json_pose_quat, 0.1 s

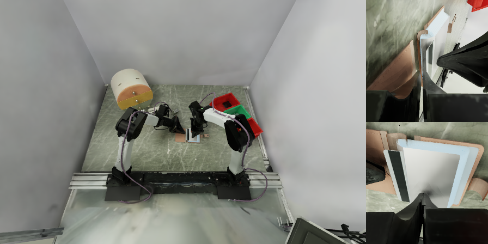R 277 -89 33, 8 20 -98, -3 -98 -20, 0. L 308 -27 22, -4 -90 -43, -1 -43 90, 0. Camera -188 9 956, 52 -3 -85, -1 -100 3
{"right": {"position": [0.277, -0.089, 0.033], "rotation": [0.101, -0.994, 0.019, -0.036], "gripper": 0.000}, "left": {"position": [0.308, -0.027, 0.022], "rotation": [0.532, 0.846, -0.016, -0.012], "gripper": 0.000}}

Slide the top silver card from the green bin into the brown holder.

{"right": {"position": [0.276, -0.094, 0.024], "rotation": [0.083, -0.996, 0.021, -0.037]}, "left": {"position": [0.307, -0.037, 0.024], "rotation": [0.536, 0.844, -0.028, -0.014]}}
